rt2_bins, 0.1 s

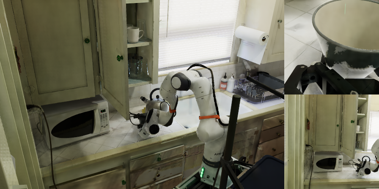R 654 -51 22, 77 -45 -45, -51 -86 -1, 76. Camera -649 1148 1142, 67 -60 -43, -67 -74 0

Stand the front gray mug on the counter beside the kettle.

0 128 128 128 128 128 128 138
